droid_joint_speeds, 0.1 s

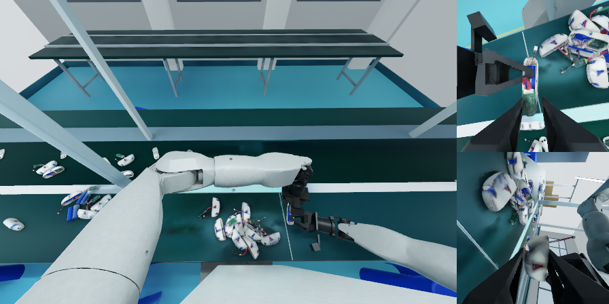R joints -7 -75 67 104 70 17 -43, 293 -218 99, 25 95 -19, -1 20 98, 37. L joints 61 7 -94 -87 -13 -24 81, 342 -215 134, -34 -4 -94, 25 96 -13, 32. Torso joints -250. Base. Head 0 54. Camera 160 59 791, 58 0 -81, 0 -100 0

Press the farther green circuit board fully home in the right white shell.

[0.03, 0.00, 0.02, -0.03, 0.02, -0.01, -0.03, 1.00, 0.00, -0.01, -0.01, -0.07, 0.00, 0.00, -0.04, 0.62, 0.000, 0.000, 0.000, 0.00, 0.00, 0.00]
